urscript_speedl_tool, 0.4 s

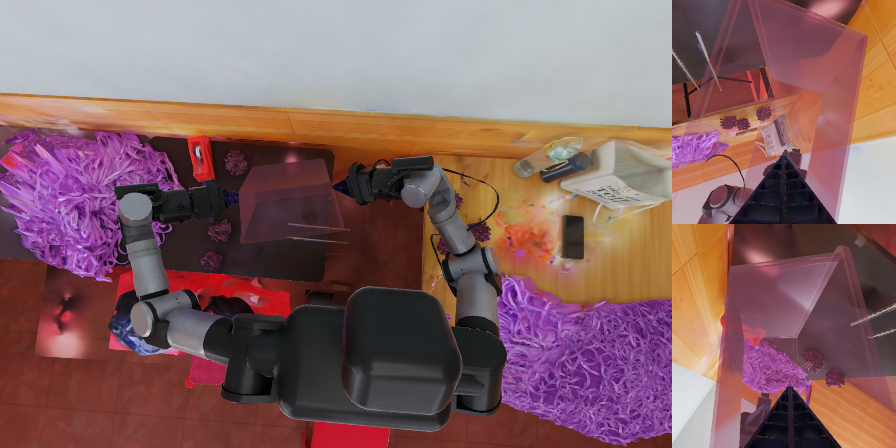R -5 938 207, -73 67 16, 27 49 -83, 0. L -279 929 176, 76 59 26, -10 -29 95, 0. Camera 1154, 0 100 10, 100 0 0

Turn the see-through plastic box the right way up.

speedl(in_tool([-0.010, 0.017, -0.016, -0.26, -0.01, 0.61]), a=5) # right
rq_move(255) # right
speedl(in_tool([-0.011, -0.012, 0.001, 0.14, -0.03, -0.70]), a=5) # left
rq_move(255) # left
